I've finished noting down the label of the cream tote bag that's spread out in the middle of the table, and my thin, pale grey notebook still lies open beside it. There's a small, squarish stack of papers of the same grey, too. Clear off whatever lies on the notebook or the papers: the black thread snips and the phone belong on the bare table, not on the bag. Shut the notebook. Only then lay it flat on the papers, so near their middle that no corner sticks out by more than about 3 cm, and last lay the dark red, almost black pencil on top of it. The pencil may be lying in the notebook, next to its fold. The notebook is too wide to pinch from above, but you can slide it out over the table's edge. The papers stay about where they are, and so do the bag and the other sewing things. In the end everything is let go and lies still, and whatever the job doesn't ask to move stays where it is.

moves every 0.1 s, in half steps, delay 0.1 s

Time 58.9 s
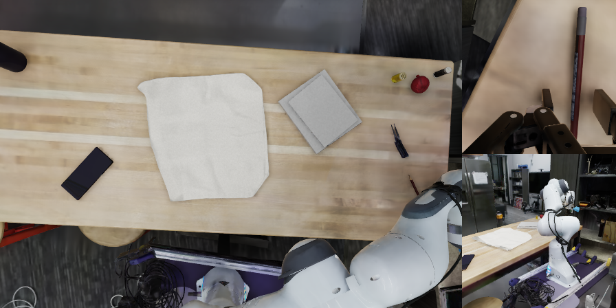C592 R661734210501600497409499458042e549636183

R489520509506496500500
R489520509506496500500
R489520509507496501500
R489524509507496501500
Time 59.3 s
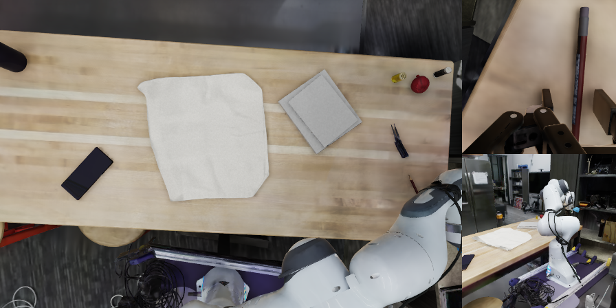C592 R661735210501600497410500457042e549636183

R489528509507496501500
R500500500500500500500
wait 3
R496498499504498501460
R491496498506496503460
R490496496506496503462
R489498498506496503471
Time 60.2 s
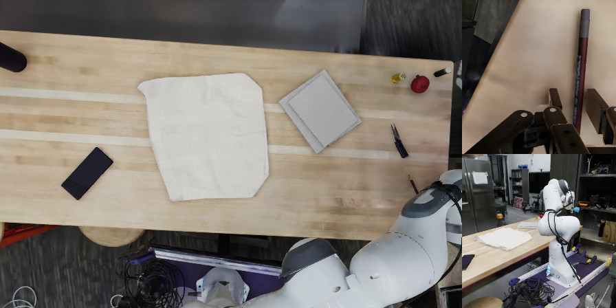C592 R662735210501600497410500457024e549636183

R489500501506496503480
R487500502506496503490
R487500502506496503493
R487500502506496503493
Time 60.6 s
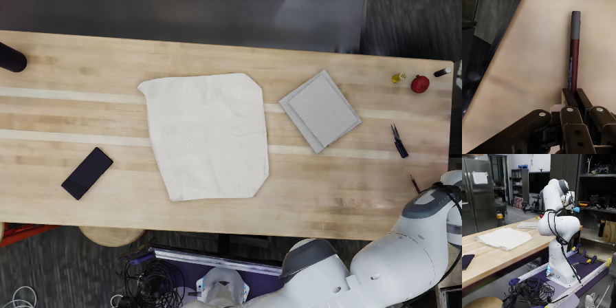C592 R662735210501600497410500457007e549636183

R487500502506498503493
R487500502506498503493
R489500503506500503493
R490500505
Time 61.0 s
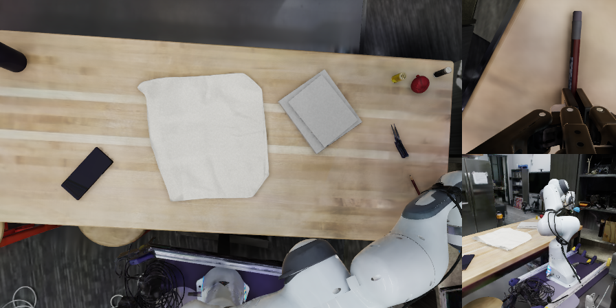C592 R661735209501600498410500456007e549636182

R493500505
R496500504
R499500504
R502500504
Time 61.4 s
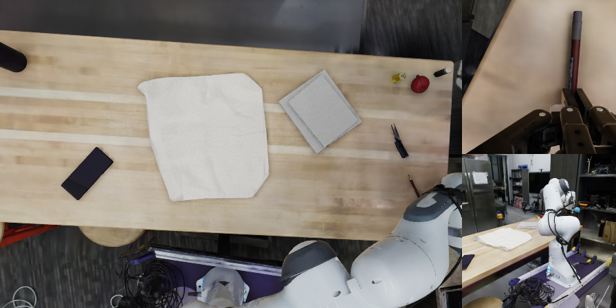C592 R660734209500600499410500456007e548634182

R503502503
R503502503
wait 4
R496456504
R491410510
R462388533
R432378552496504502493
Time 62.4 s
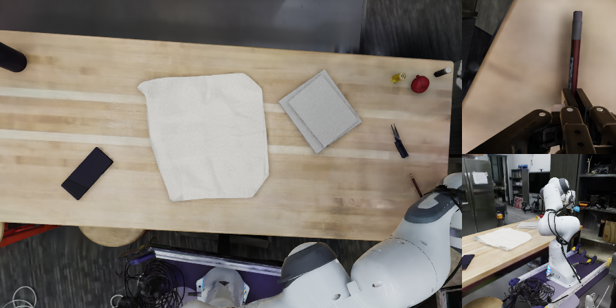C592 R660730212501600502410501456007e547633181

R414406557493506502493
R406438553490506502493
R406464541489506503493
R431480513487506502493
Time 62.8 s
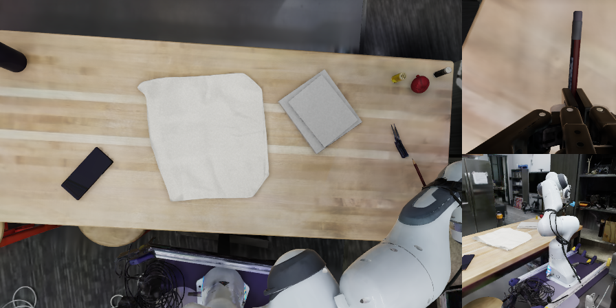C592 R650717224501600505410503456007e540625181

R437482510489508501493
R438478514490508499493
R432472525490508499493
R447472517490506496493
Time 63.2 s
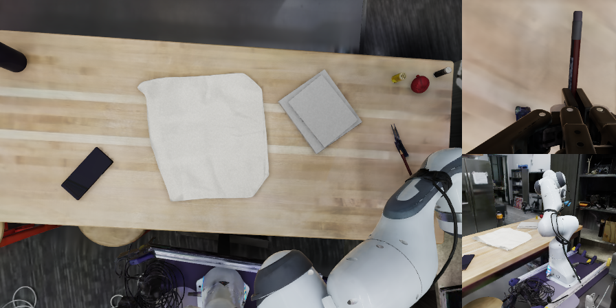C592 R640717231498600504410500457007e534622182

R444474520490508496493e461470489
R443476521491508495493e463470488
R436478531491508495493
R450480522493506496493
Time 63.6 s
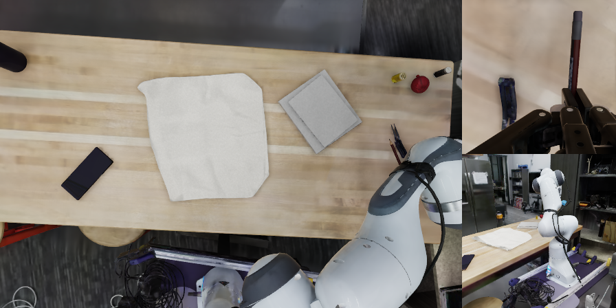C592 R631715238498600503409499458007e529619181

R447484525493506496493
R445486528494508495493
R438488536494508495493
R452488524494506495493
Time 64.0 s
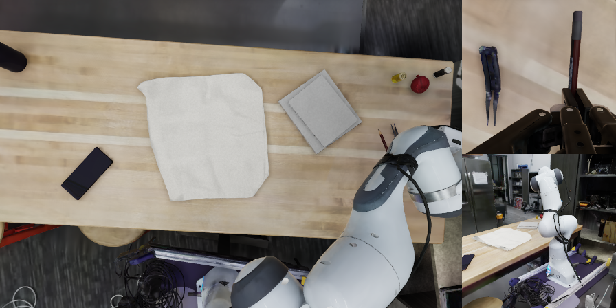C592 R622714245498600503409499460007e525617181

R449488527494506495493
R448490528493508493493
R441492535493508493493
R454492523493508493493
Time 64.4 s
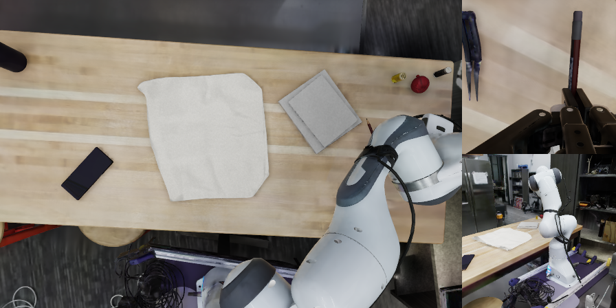C592 R613714253498600503408499461007e521616182

R455494526494506495493
R453496528494508495493
R445498534494508495493
R459496525494508495493
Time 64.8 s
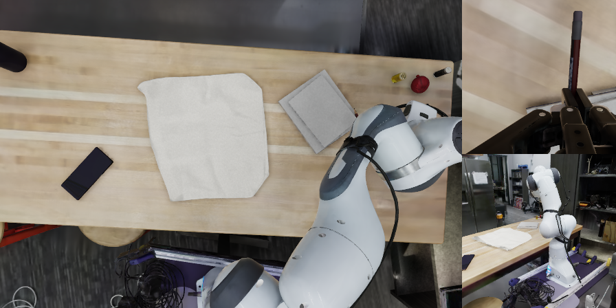C592 R604715260497600503407499462007e518615183

R455498529493506493493
R453500531493506493493
R448504539493508493493
R465502527494508492493
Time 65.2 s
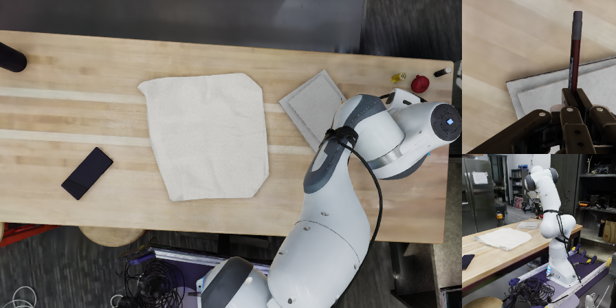C592 R594716267497600502407498463007e515616184

R465506530494508492493e486502506
R463510532494508492493
R458512537493508493493
R470508527493506493493
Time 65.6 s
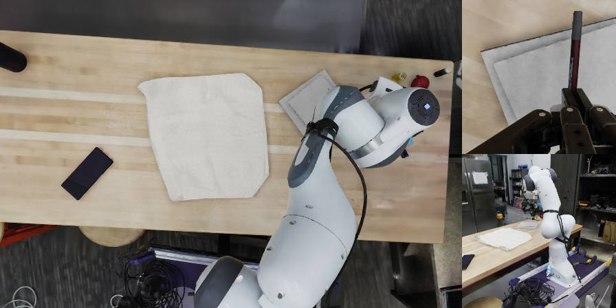C592 R585718274496600503406498465007e513616185

R481516524492506490493
R493524520492506490493
R498530517491506489493
R502530513492506490493
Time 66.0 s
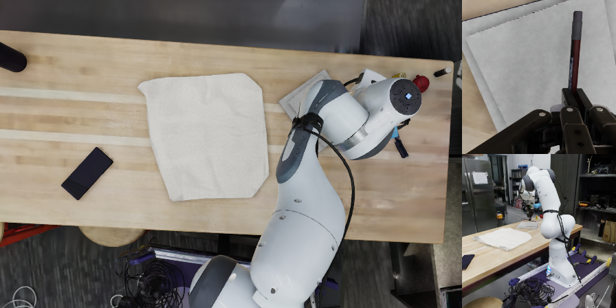C592 R578720279496600503406497466007e511617186

R510530507492504490493
R516526503492504490493
R520524499494504492493
R520522499494506492493
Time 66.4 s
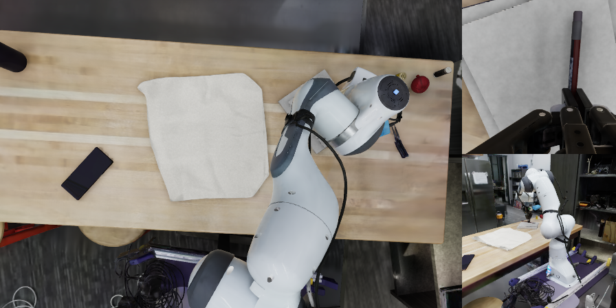C592 R576724280497600502406497466007e511618188

R520522499495506493493
R518522501495504493493
R517522499495504493493
R517516499497504494493
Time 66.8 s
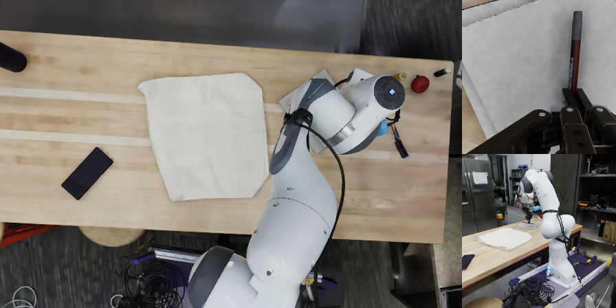C592 R577727280498600501406498466007e511619189

R515512498497504494493
R515506498497504494493
R515504498497504494493
R515502498497504494493
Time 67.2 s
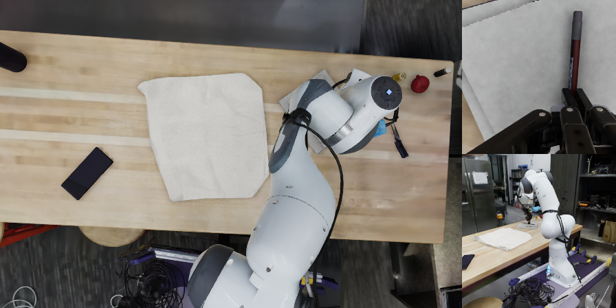C592 R577728280498600501406498466007e511620190

R515504498497504494493
R514502499497504494493
R513502498497504494493
R513500498
R508500500
